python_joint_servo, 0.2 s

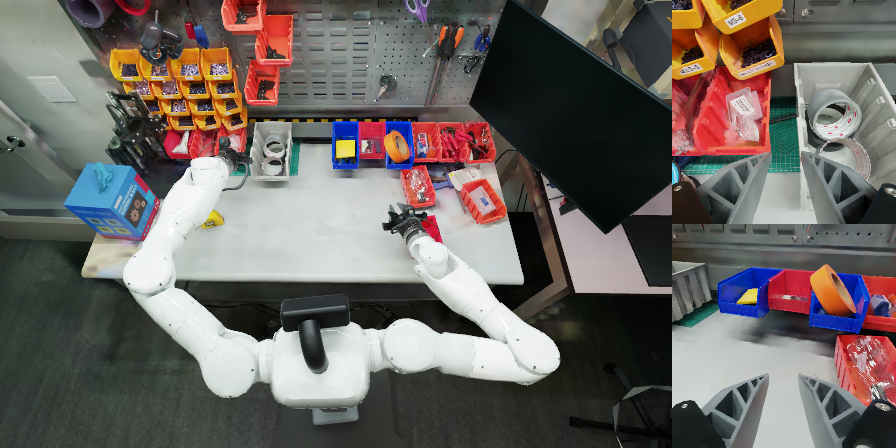R joints 6 14 -14 -136 89 15 -23, 480 -280 157, 91 17 -37, 19 -98 1, 21. L joints -27 -46 28 -71 -120 33 17, 721 247 218, 79 -12 -60, -15 -99 0, 22. Camera -153 -39 1189, 50 -3 -87, -10 -100 -2
right.servo_j([0.106, 0.237, -0.248, -2.369, 1.559, 0.256, -0.396])
right.gripper.move(0.021)
left.servo_j([-0.472, -0.798, 0.481, -1.247, -2.088, 0.571, 0.295])
left.gripper.move(0.022)

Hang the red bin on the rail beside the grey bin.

right.servo_j([0.080, 0.491, -0.227, -2.390, 1.483, 0.289, -0.212])
right.gripper.move(0.022)
